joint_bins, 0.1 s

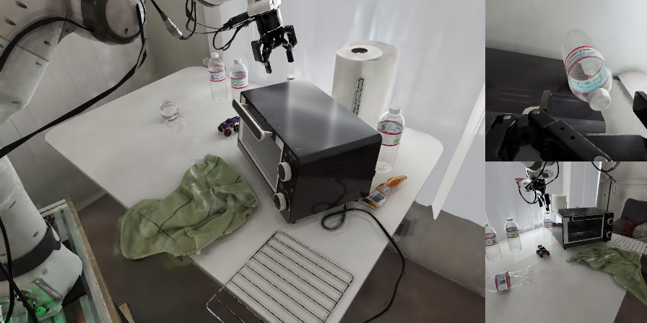R joints 15 48 1 -56 -17 106 113, 772 147 221, 11 -24 -97, 99 -2 12, 82. Camera 159 -572 608, 41 67 -62, 82 -57 -7

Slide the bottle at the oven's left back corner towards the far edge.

128 130 127 125 128 133 132 241
